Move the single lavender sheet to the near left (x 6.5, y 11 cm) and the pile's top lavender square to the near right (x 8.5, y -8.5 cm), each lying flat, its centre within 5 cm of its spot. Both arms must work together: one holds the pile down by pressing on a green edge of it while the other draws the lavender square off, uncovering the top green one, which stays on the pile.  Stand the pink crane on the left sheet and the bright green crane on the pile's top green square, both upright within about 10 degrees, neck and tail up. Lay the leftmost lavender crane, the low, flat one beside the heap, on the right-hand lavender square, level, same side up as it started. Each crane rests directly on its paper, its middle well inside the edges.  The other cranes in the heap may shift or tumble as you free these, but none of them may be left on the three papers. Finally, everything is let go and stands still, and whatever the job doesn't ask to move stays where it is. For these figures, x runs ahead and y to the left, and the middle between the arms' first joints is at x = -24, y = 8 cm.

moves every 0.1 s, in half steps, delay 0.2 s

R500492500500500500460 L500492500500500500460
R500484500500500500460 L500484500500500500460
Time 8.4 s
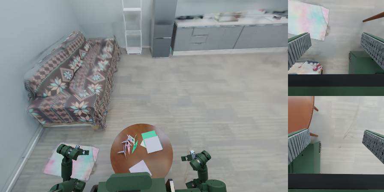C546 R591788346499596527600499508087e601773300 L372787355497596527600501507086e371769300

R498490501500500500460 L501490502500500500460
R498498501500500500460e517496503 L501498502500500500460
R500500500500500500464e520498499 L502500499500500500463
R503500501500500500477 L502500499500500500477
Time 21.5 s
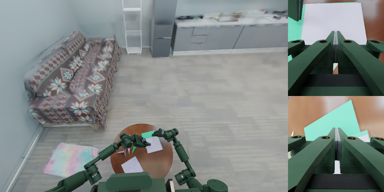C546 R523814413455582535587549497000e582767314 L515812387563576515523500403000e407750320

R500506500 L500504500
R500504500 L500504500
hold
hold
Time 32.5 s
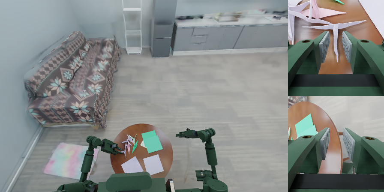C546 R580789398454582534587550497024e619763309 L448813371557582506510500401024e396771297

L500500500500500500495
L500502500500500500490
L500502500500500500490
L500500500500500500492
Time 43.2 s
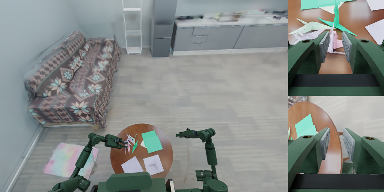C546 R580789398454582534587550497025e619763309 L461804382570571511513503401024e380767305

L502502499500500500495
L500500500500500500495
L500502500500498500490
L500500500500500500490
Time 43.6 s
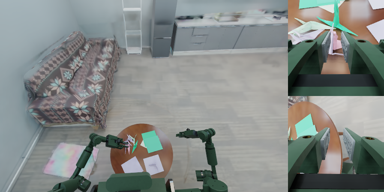C546 R580789398454582534587550497025e619763309 L462806382570571511512503401019e381768305

L502500499500500500492
L501500502500500500495
L500502500500500500495
L501496493497500499495
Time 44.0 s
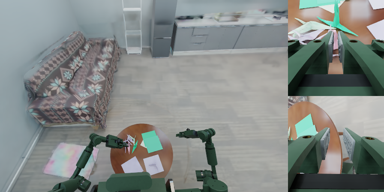C546 R580789398454582534587550497025e619763309 L462806382570571511513503401007e381768305

L503494483493500499500
L504494480
L503496479500500500505
L503500474
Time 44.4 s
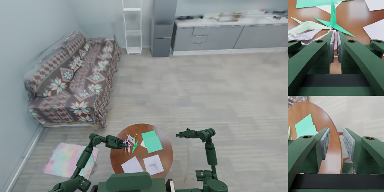C546 R580789398454582534587550497025e619763309 L463805380570571509513500401005e381768304

L503502474
L504502476
L504500476
L503500474
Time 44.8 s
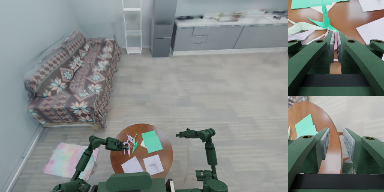C546 R580789398454582534587550497025e619763309 L463804375570571509513501401005e381770300

L503500474
L504502476
L504502476
L502500486
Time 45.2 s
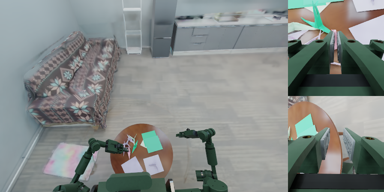C546 R580789398454582534587550497025e619763309 L464804369570571509513501401005e380773297

L501498488
L502496486
L502498486
L503494483
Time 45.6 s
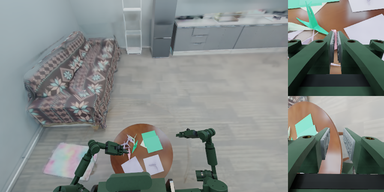C546 R580789398454582534587550497025e619763309 L464804366570571509513501401005e380774294

L503490479503500501500
L504488480
L504486480
L502484481503500501500
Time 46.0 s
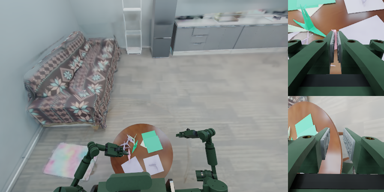C546 R580789398454582534587550497025e619763309 L465802362570571510513502401005e380775291

L502486481
L501494488
hold
hold
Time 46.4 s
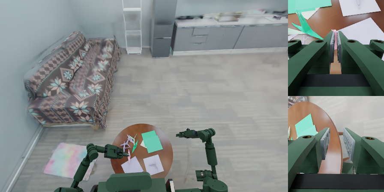C546 R580789398454582534587550497025e619763309 L465799358570571511513503401005e381776289

hold
L504502489501500497500
L507502479
L507504474501500497500
L508504476500500496500
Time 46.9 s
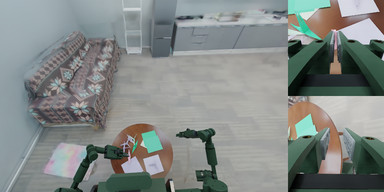C546 R580789398454582534587550497025e619763309 L466799356570570511513503401005e380777287

L507504474
L507504474498500496500
L509504473
L509504473500500496500
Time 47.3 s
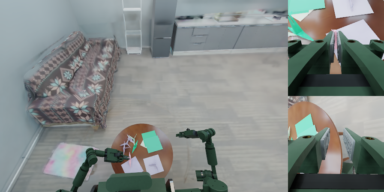C546 R580789398454582534587550497025e619763309 L467800351572568511513503401005e381779282

L507504474
L507504474
L507504474498500496500
L507504474
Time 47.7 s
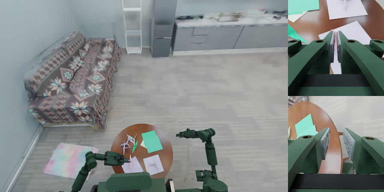C546 R580789398454582534587550497025e619763309 L469801345574567511513502401005e381780276

L507504474500500496500
L508504476
L506512477
L507514479
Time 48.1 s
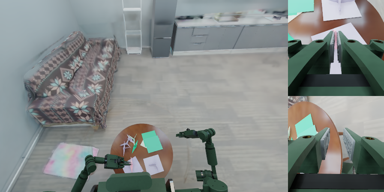C546 R580789398454582534587550497025e619763309 L471801340576565511513502401005e381782270

L504516485
L501516493
L501510497499500498523
L500502500500500500523
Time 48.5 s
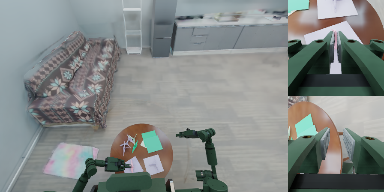C546 R580789398454582534587550497025e619763309 L472804337576564511513501401005e381782265

L500500500500500500518
L500500500500500500505
L495492498
L490480498
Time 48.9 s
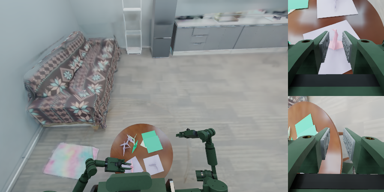C546 R580789398454582534587550497025e619763309 L472805336576564511513501401025e381782265

L488476499
L489478501
L489478501
L487478500
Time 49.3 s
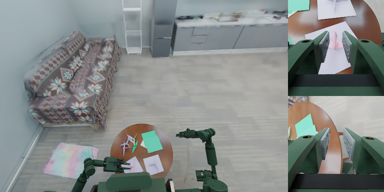C546 R580789398454582534587550497025e619763309 L470801336576564511513501401025e380782266

L487478500
L488478499
L488476499
L488478499
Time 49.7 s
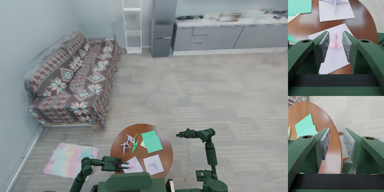C546 R580789398454582534587550497025e619763309 L467797336576564511513501401025e379782268

L494488501
L498496501
hold
hold
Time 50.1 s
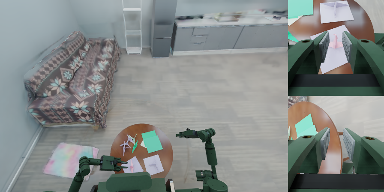C546 R580789398454582534587550497025e619763309 L466793336576564511513501401025e378781270

hold
L504500500500502500500e500500504
L513504500500506500500e499498516
L525506501500512500500e497494530
L536508500500518500500e499490547
L543512501501524502500e500486558
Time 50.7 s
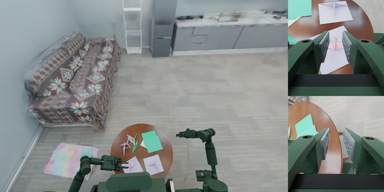C546 R580789398454582534587550497025e619763309 L468794335576564508510501400025e378781273

L547514501499526503500e500480572
L547514506498526501500e499474579
L542516508499528503500e497466584
L536518514496526506500e499458592
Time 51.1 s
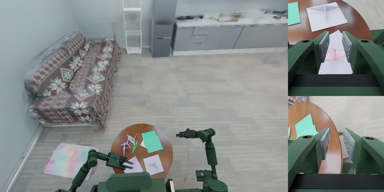C546 R580789398454582534587550497025e619763309 L477797335576565494492500400025e378777286

L528516520494524505500e499448594
L519512529494522505500e498440590
L509510540495516507500e499432589
L501506553495510507500e499426583
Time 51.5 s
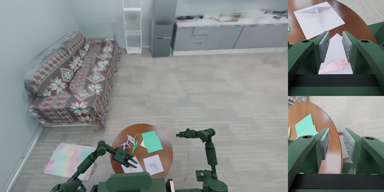C546 R580789398454582534587550497025e619763309 L485800338571566477473495404025e377767305

L495500563495506507500e499420579
L487492573496500506500e500416572
L482484582496496506500e500414563
L479478588498492505500e501414555
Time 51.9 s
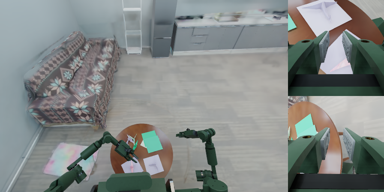C546 R580789398454582534587550497025e619763309 L485801349566568469467489406025e377752322

L477470594499488503500e500418545
L473468594501486502500e500422536
L474464588504486503500e499430530
L475466577505486502500e500438522
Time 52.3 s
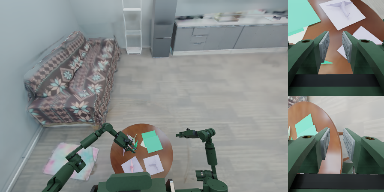C546 R580789398454582534587550497025e619763309 L480796368566569472474487404025e377734333

L480468563504488500500e499450516
L482478549502492499500e505464511
L492486529e505478506
L498494510e501492502
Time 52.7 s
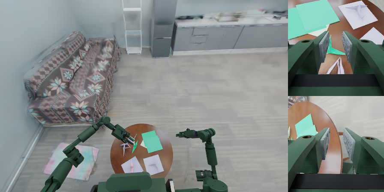C546 R580789398454582534587550497025e619763309 L476790384568570480483489402025e377722337

hold
hold
hold
hold
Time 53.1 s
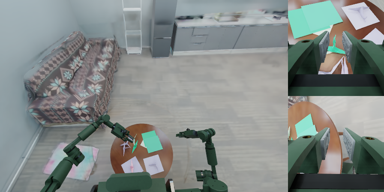C546 R580789398454582534587550497025e619763309 L475788386569570481484489402025e378720338

L502510499
L504522498
L505526497
L507526496e513534489
L507526496e514538488
L509524496
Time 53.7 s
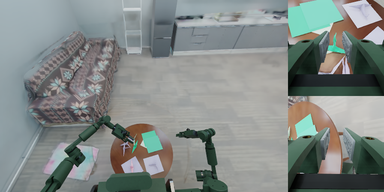C546 R580789398454582534587550497025e619763309 L476793386569570481484490402025e380722338

L505524497
L506526499
L508526498500500500505
L507524496500500500505e510518493
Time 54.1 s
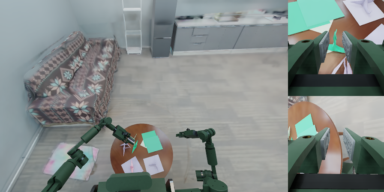C546 R580789398454582534587550497025e619763309 L477798385569570481484490402025e383727336

L507524496500500500505e511516495
L509524496
L509520496
L512518496
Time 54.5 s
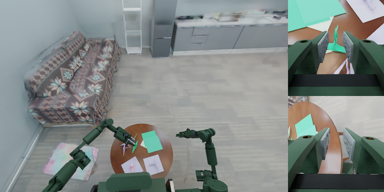C546 R580789398454582534587550497025e619763309 L479803385569570481484490402027e386729336

L513518496
L513516496
L508510498500500500495
L502502499500500500495
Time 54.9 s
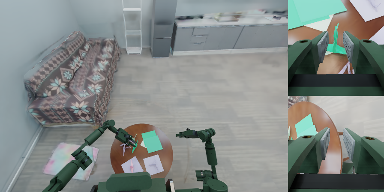C546 R580789398454582534587550497025e619763309 L481807384569570481484490402028e389730335

L500500500500500500495
L500500500500500500489
L500500500500500500489
L500500500500500500490
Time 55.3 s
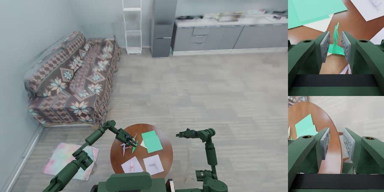C546 R580789398454582534587550497025e619763309 L482808384569570481484490402021e390730335

L500500500500500500495
L500500500500500500495
L496498491500500500495
L494496483500500500495
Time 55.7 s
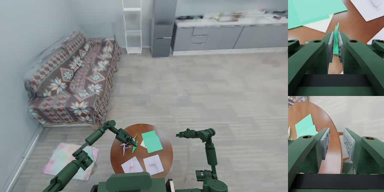C546 R580789398454582534587550497025e619763309 L482808384569570481484490402007e389731335

L492496479
L492494479
L494492483500500500505
L495488485
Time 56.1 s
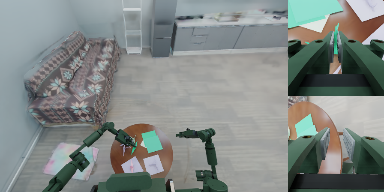C546 R580789398454582534587550497025e619763309 L481807381569570481484490402005e383734334

L495482489e487516491
L496478493e492512493
L502474495
L500476496
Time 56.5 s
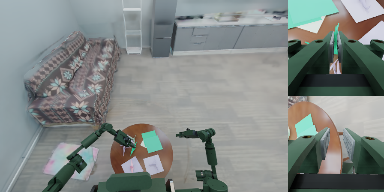C546 R580789398454582534587550497025e619763309 L479804378569570481484490402005e379737332

L498476496
L498474496
L499474498
L501476497
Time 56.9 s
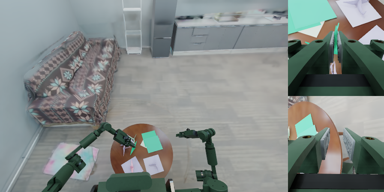C546 R580789398454582534587550497025e619763309 L479798377569570481484490402005e377736332

L501486497
Le503508496
Le504508496
hold
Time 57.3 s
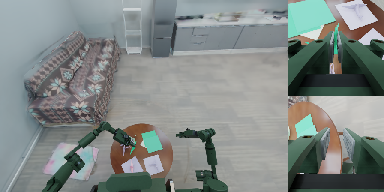C546 R580789398454582534587550497025e619763309 L479794376569570481484490402005e375735332

hold
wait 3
L504504503499496503500e504502500
L519516511498490505500e515504499
L537530520499482507500e529508499
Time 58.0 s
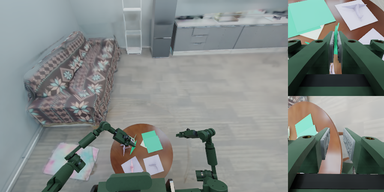C546 R580789398454582534587550497025e619763309 L479795376569570482485490402005e377736332

L553536527498476510500e541512498
L569536531498472510500e554512496
L579530534499468507500e557512494
L587522533501468502500e560514491
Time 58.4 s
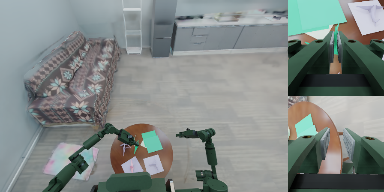C546 R580789398454582534587550497025e619763309 L489801382566575492501488401005e383738331

L595508529504468498500e559512489
L596496524504470496500e558510487
L591484518505476491500e554506487
L579478510504482489500e546504489
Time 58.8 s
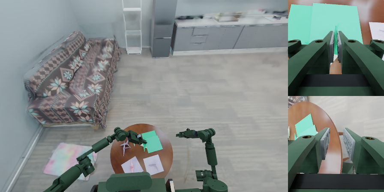C546 R580789398454582534587550497025e619763309 L508804390565575510527489404005e396740330

L561480506503488492500e536500491
L537488502502494495500e522498496
L513496500e508500498
hold
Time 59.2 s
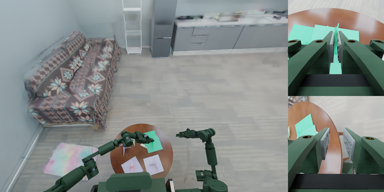C546 R580789398454582534587550497025e619763309 L523800392568570520538489408005e404741328

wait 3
L500510500
L500522500
L501528497
L501528497e525528474
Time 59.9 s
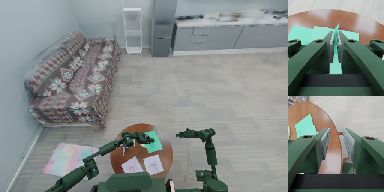C546 R580789398454582534587550497025e619763309 L524801392569570520538489408005e405742327

L500522500e526528472
L503518496
L502508499498500501522
L500502500500500500522
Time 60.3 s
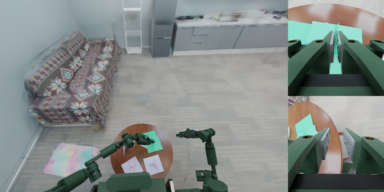C546 R580789398454582534587550497025e619763309 L524806392569570520538489408005e409746323

L500500500500500500518e508510489
L499502498500500500505e512510488
L498488496500500500514
L490480498500500500514
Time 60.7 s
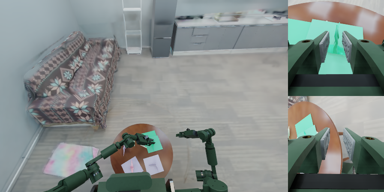C546 R580789398454582534587550497025e619763309 L524807392568570520538489408024e410747322

L488476499500500500523
L488478499500498500516
L488476499500498500522
L487478497500500500515
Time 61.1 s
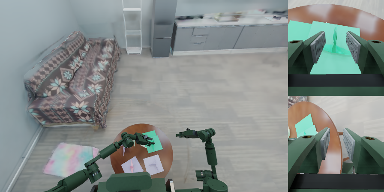C546 R580789398454582534587550497025e619763309 L522803391568570520538489408043e408748322

L488476499502500499522e500510491
L488476499500500500516e502510490
L490478498500500500523
L489476501502500499516
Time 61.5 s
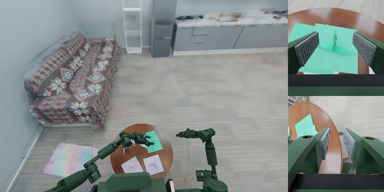C546 R580789398454582534587550497025e619763309 L520798391568570520538489408066e406749322

L492488502500500500511
L496496502500498500505
hold
hold
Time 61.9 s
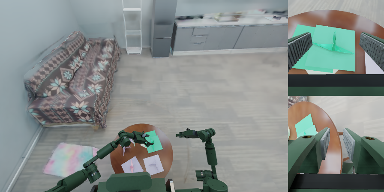C546 R580789398454582534587550497025e619763309 L518795390568570520538489408083e405749322

hold
hold
hold
hold
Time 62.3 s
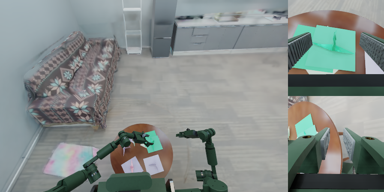C546 R580789398454582534587550497025e619763309 L518795390568570520539489408083e405749322

hold
L487498502e494502501
L455488504497500499500e477510498
L415474508495500498500e455518495
L381460512494498496500e440524492
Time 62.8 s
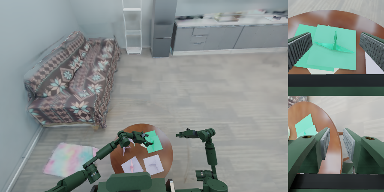C546 R580789398454582534587550497025e619763309 L515794390568570520538489408083e403750321

L359454512e429526488
L350452507502500499500e429522486
L357454499505500502500e434520483
L384462495505500502500e448514485
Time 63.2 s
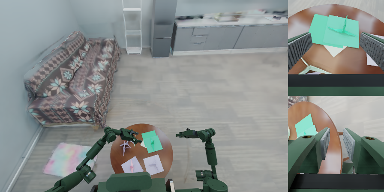C546 R580789398454582534587550497025e619763309 L489785392569570518538485409083e391755319

L429478497e469508491
L473492500e487502497
L494500501
L500500500
